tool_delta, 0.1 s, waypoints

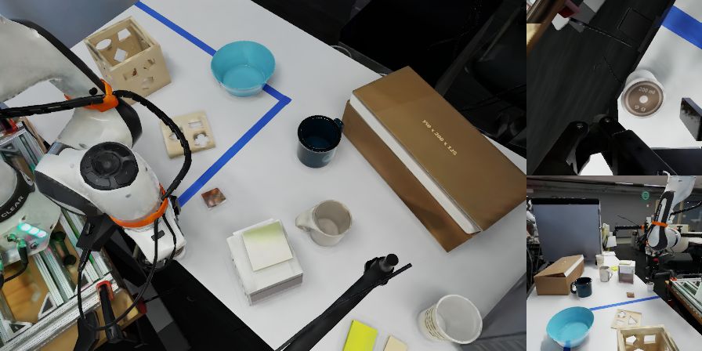R -194 768 234, 1 100 0, 20 -1 98, 62. Camera 842, 0 89 46, 100 0 0

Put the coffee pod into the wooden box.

R499498515501501500499
